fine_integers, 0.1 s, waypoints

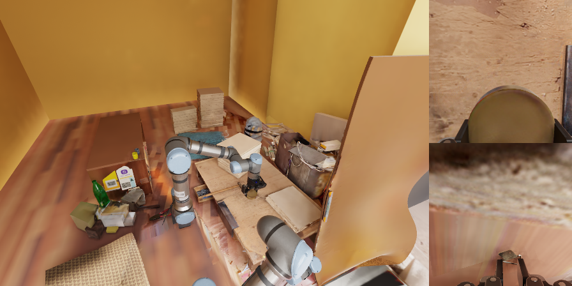R 520 -151 -112, -19 57 -80, -95 -32 0, 18. L 461 169 173, 0 0 -100, -99 -10 0, 81. Camera -69 -676 1210, 26 80 -54, 95 -30 0
51973,-15074,-11181,-21729,15529,7273,1826,46142,16922,17343,-23306,21044,85,8062

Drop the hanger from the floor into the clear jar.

51987,-15143,-10812,-21734,15533,7264,1422,46108,16957,17333,-23246,21086,34,4027
